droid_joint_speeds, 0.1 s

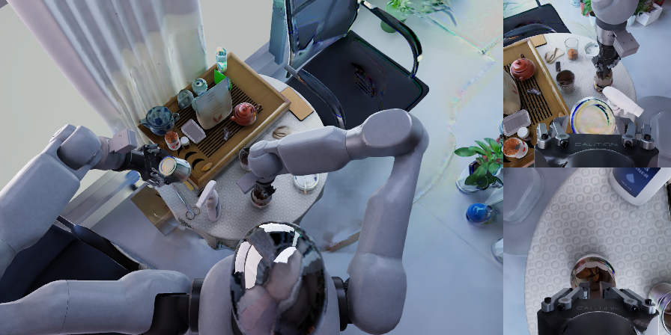R joints 46 76 -101 103 39 -33 -41, 364 -16 71, 0 0 -100, 81 59 0, 16. L joints 57 36 -19 -116 -75 9 53, 354 235 332, 14 -56 -82, -97 -24 0, 70. Camera -10 46 1311, 35 -2 -94, -1 -100 2

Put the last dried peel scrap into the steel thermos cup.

[0.00, 0.00, 0.00, 0.00, 0.00, 0.00, 0.00, 0.76, 0.00, 0.00, 0.00, 0.00, 0.00, 0.00, 0.00, 0.50]
